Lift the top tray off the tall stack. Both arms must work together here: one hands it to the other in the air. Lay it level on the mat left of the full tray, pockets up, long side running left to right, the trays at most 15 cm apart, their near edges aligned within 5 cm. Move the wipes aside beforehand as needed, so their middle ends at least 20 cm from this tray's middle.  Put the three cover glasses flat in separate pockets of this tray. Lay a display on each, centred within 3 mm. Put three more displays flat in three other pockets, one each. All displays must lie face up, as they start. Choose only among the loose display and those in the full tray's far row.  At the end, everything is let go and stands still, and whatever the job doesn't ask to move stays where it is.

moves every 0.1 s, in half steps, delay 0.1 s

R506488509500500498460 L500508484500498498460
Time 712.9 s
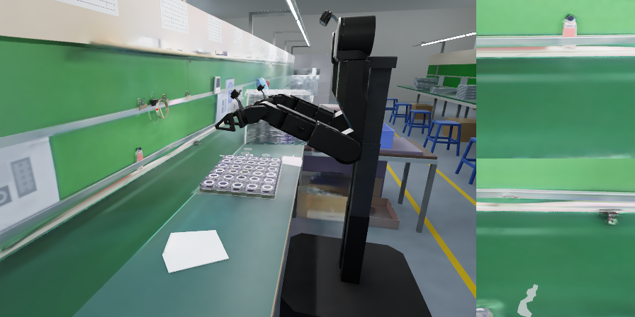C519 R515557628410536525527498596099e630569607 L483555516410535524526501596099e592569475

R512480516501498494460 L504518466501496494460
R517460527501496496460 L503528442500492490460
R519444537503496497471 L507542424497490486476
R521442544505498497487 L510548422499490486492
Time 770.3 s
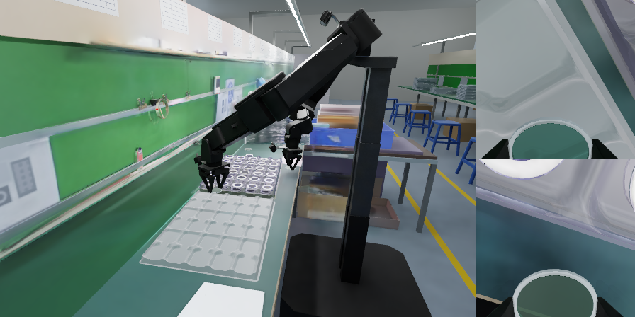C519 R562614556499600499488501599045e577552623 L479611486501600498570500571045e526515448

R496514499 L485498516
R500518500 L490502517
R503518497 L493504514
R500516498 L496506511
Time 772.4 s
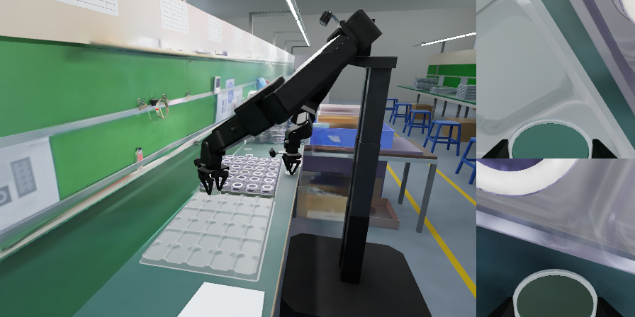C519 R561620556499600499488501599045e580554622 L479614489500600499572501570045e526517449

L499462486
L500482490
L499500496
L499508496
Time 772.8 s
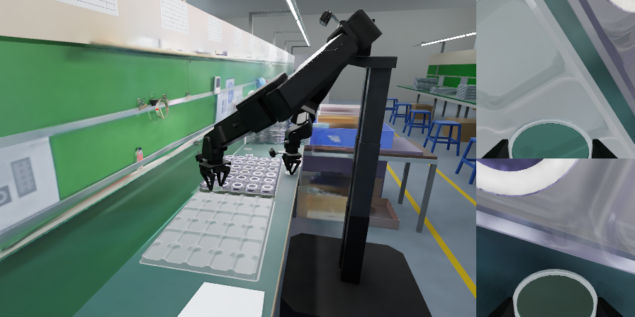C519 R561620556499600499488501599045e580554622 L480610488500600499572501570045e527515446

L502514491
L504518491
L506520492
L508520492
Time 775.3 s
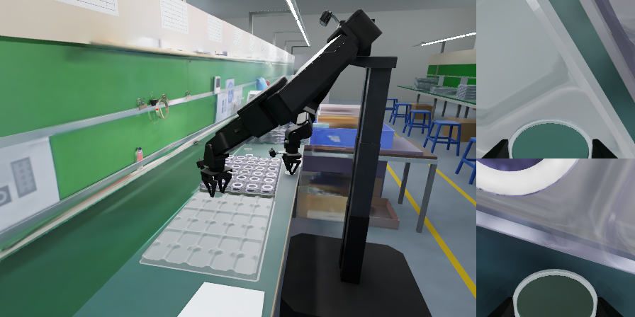C519 R561620556499600499488501599045e580554622 L481616487499600499571501571045e527518448

L502508501
L500504502
hold
hold
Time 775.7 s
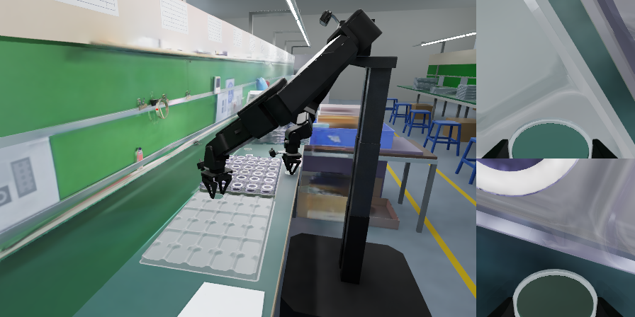C519 R561620556499600499488501599045e580554622 L481617486499600499571501571045e527519448

L499500504
hold
hold
hold
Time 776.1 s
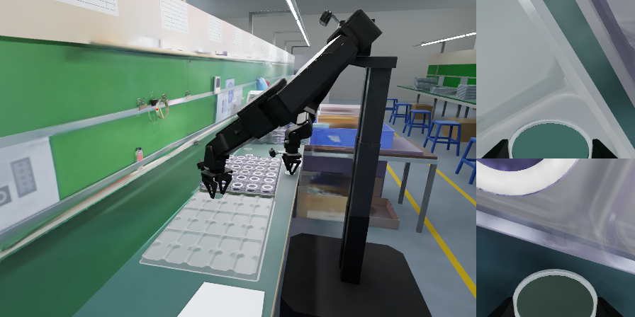C519 R561620556499600499488501599045e580554622 L481617487499600499571501571045e527519449

hold
R500500500500498500512 L500498500500500500514
R500500500500498500512 L500498500500500500505
R500500500500500500508
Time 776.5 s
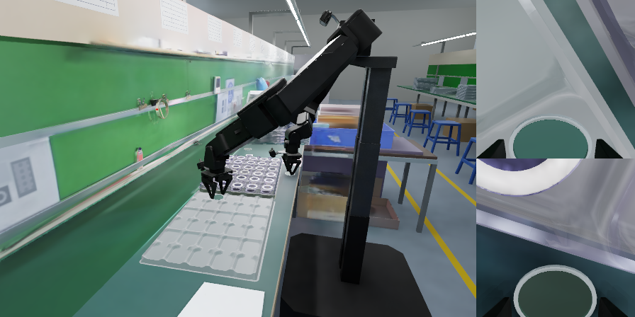C519 R561620556499600499488501599052e580554622 L481617487499600499571501571052e527519449

hold
hold
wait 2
R500486500 L496494499
R500470500 L494490499
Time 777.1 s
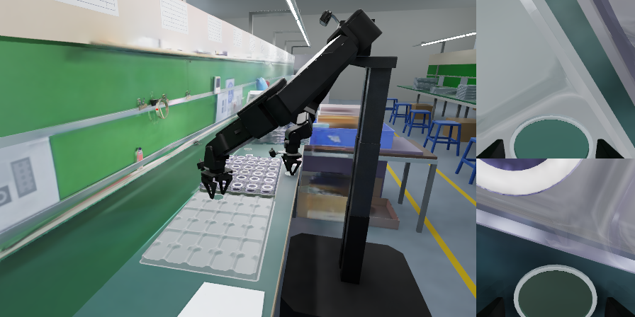C519 R562620556500600499488501599057e579554622 L481617487499600499571501571051e527519448

R491444506 L492476502
R490424509499496504500 L495464503
R489446507498496507500 L491466504
R485474530497498505505 L496462511503500503510
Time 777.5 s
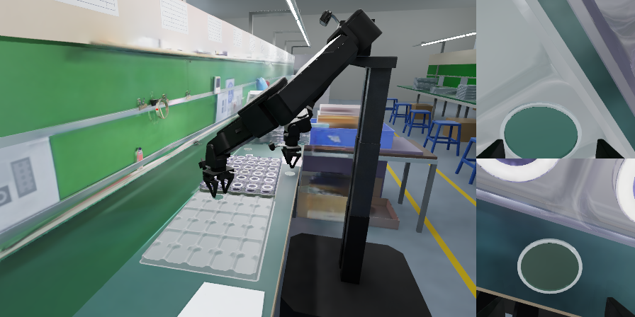C519 R560610557500600500489500599057e575550624 L483615487501600498572501570051e528518447

R484490561500502500505 L508456523503498503510
R479492575 L509456531505500503506
R471492575502506501500 L521468538507500502500
R469492569 L533478544504496501500
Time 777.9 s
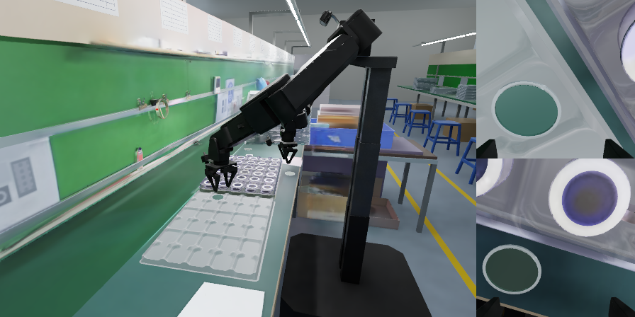C519 R557608565500600500488500599061e575546631 L485610490500600498571502571059e529516444

R466494580500506502500 L545482549
R478496561502506501500 L537494536
R476498561502506501500 L541498535504500499500
R472498564e509468545 L549498540
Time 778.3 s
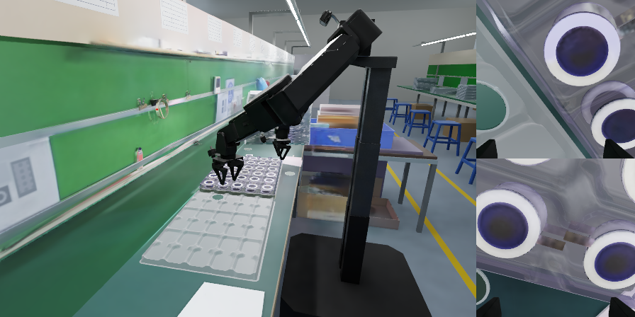C519 R552608575500600498490502599061e578542641 L491607497499600499569502572059e530517444

R463498593505508503500e515460556 L567500556504502499500
R469498577509508504500 L545500541e515526503
R477502565504508501500 L544500545503502497500e512528507
R477502565 L548498548504496499500
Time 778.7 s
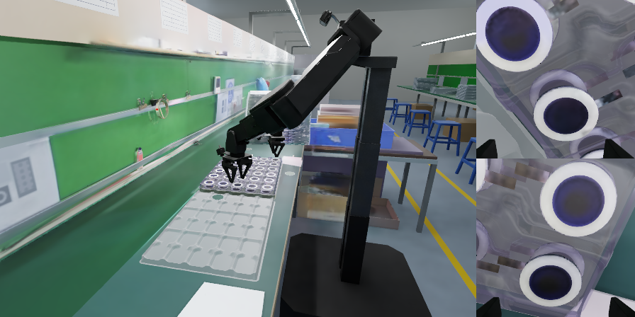C519 R547607585500600498491502600061e580537648 L500608502499600498568503574059e532520444

R465500595506508501500 L560498560504500499500
R476502580508510500500 L544498547
R473500568505508503500 L546500545505502497500
R475500568 L551502541502498500500
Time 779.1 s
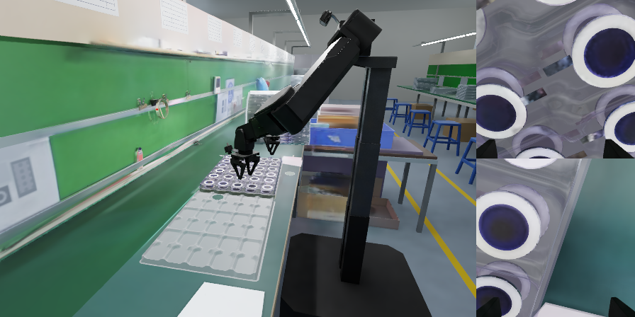C519 R542608595500600498493502600061e582533653 L508607511499600499566502575059e533525447

R467500596506508501500 L568504554501500498500
R474498580509510502500 L555502549503504495500
R476498570505508503500 L548500544503502497500
R476500570 L549500540
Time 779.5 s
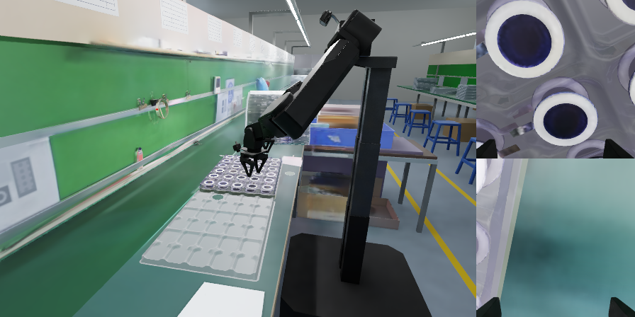C519 R537608605500600498494502600061e584529657 L516607518499600499564502577059e534530451

R468498598506508501500 L568504552503500497500
R474496582508510500500 L554502547505502497500
R478498571504508501500e514488517 L549500540
R477500569e516488515 L549500540500498500500
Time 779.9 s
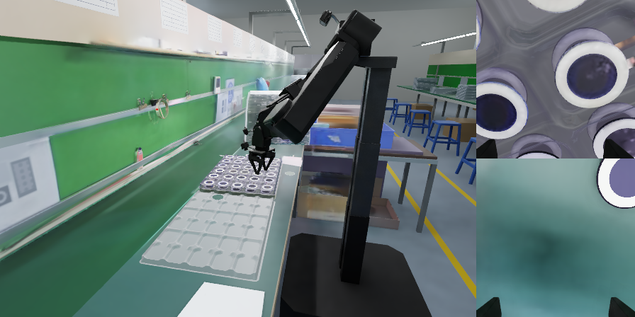C519 R532608616499600498495502600061e585526660 L525608526498600499563502578059e535535456

R473502595504510499500 L568504552
R490504578508510498500 L556502546505504495500
R479498577508508500500 L548500538503500495500
R473494576502506501500 L548500536e496516542
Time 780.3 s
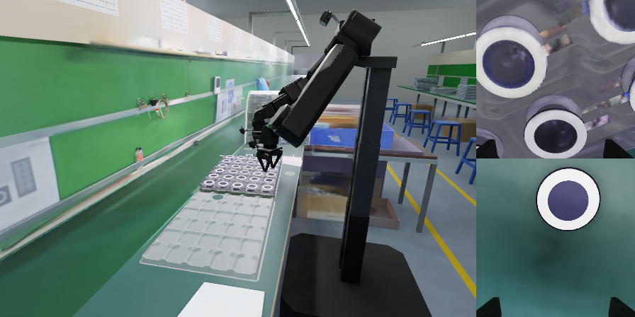C519 R528609626500600498497502600061e586524662 L534608533499600499561501579059e535540463

R467496596504510501500 L566502552501500498500e496522559
R481496576506508501500 L548496544503504497500
R483496576506510501500 L536494539
R479498577502506500500 L539498536500496502500
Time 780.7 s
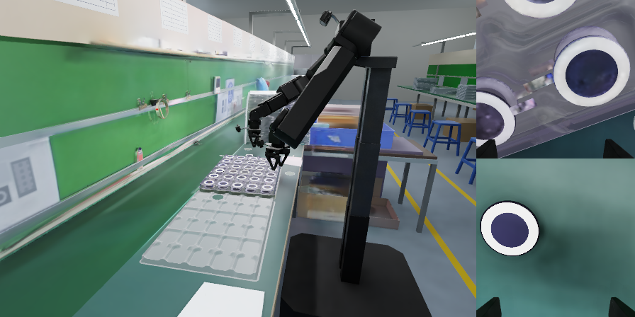C519 R523609636500600498499502600061e585521662 L543608540500600499560501580059e535544472

R469494596504508501500 L558500554
R476494573506508501500 L547500542e498510552
R481498566504508501500 L544506531501500496500e499508546
R478502565e491500496 L538504528498496500500
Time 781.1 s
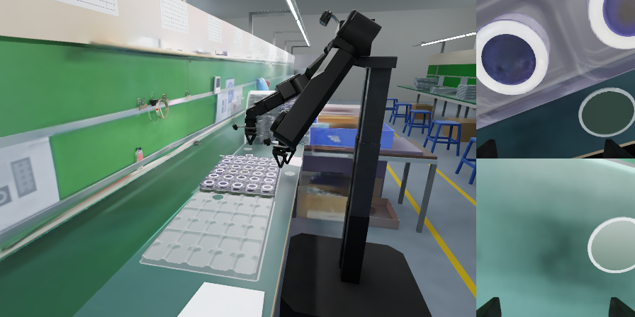C519 R518609649500600499501501600061e583519663 L553609548500600500558500581059e536547482

R474500572502508500500 L538500546
R478498546502508501500 L529500536
R487510530504504501500 L516516515
R494520518 L514526509
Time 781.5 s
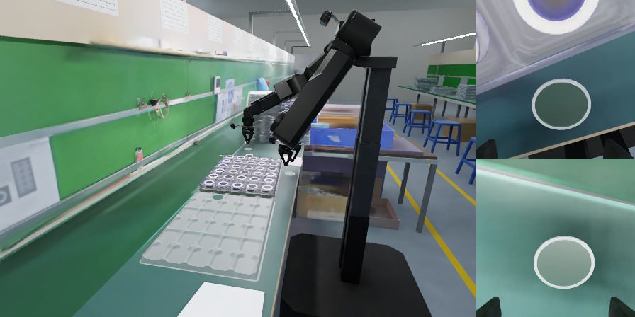C519 R515610659500600499504501600061e581519662 L559608555500600501558499581059e538550490

R495522515 L520528507498496499500
R497512515 L517514510
R501510512 L505516505
R501512506 L497518503
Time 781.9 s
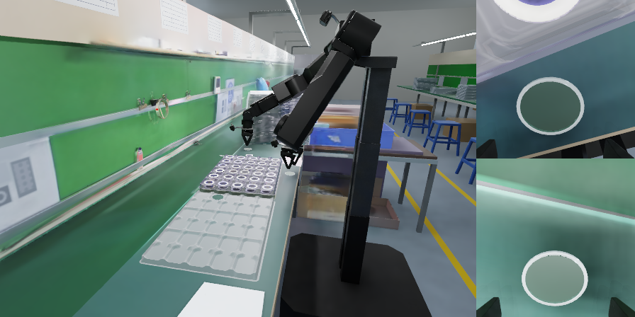C519 R514613661499600499505501600061e578520660 L561612556500600500557500582059e541552491

R504516499 L500520500
R508518498 L502518500
R508520498 L502516500
R512524499 L502516500
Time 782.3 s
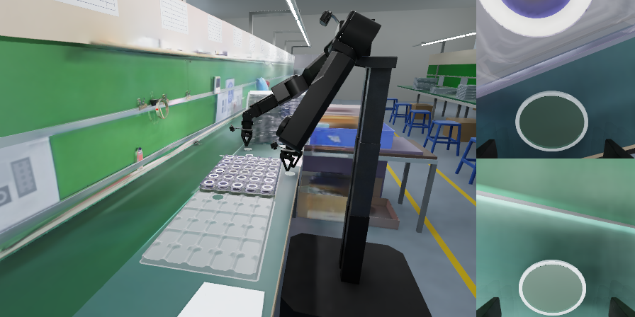C519 R513614661498600499505501600061e578521659 L561615556499600500558500582059e542553490

R514522499 L502514500
R514516499 L502510500
R511510502 L502504501
R510508500
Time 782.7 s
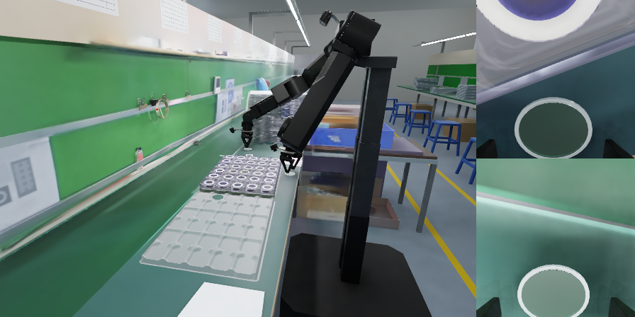C519 R513616661498600499505501600061e577522658 L561617556499600500557501582059e544554490

R508508500 L503502503
R508508500
R508508500
R506506499
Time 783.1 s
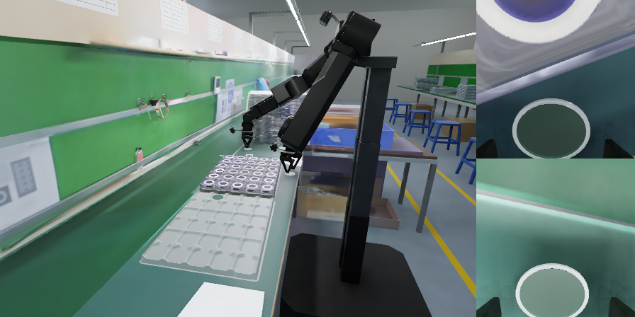C519 R514617661499600500504500600061e577522658 L561617556499600500557500582059e544554490

R504502499
hold
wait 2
R502504500 L501504498
R504508499 L503508497
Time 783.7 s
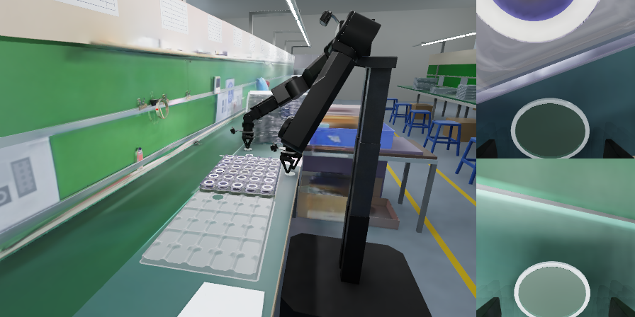C519 R515617661499600500504500600061e577522658 L561618556499600500557500582059e544554490

R506510499 L503510497
R506512499 L501510496
R504512499 L498508499
R504512499 L498510499
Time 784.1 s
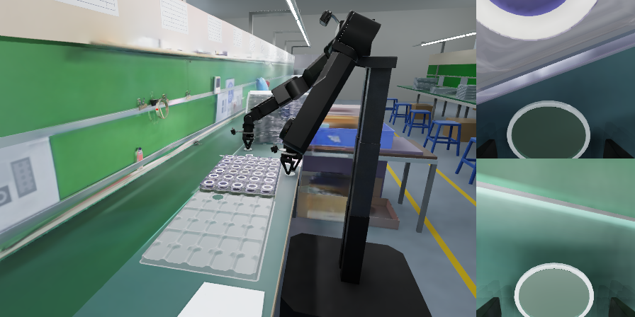C519 R515619660499600500504500600061e578523657 L562619556500600500557500582059e545555490

R504512499 L500510498
R504512499 L500510498
R504510501 L500506500
R502506501 L500504498
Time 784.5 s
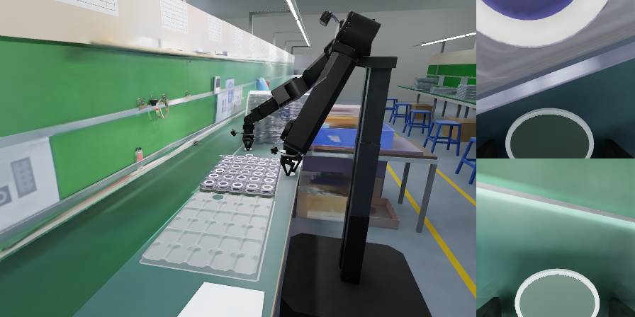C519 R515621660499600500504500600061e577524657 L562621556500600500557500582059e546556489

R503504503500502498481 L500504498499500502482e510506498
R503504503500502498481 L500504498498500500482e510506498
R501504496498502500491 L503506497500500498491
R501504496 L501506496
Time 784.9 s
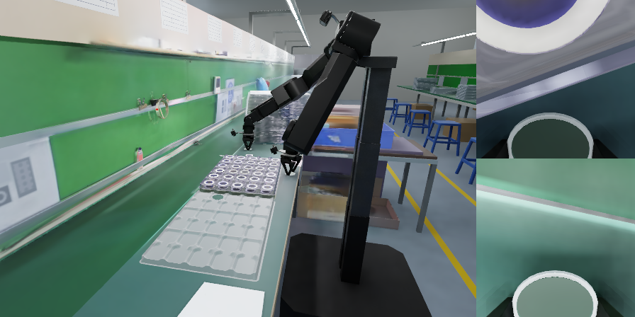C519 R515621661499600500504500600046e577524656 L561621556499600500556500583045e547556489

R503504495 L503506495
R503504495 L502504493
R503504495500500500507 L502504493498500500507
R503504495 L501504494
R503504495 L501504496
R503506497 L501504496
R504506499 L501504496
R503504497 L501504496
R502504493 L501504496
R503504495 L501504496
R503504497 L501504496
R503490497 L501490496
R503474497 L501476496
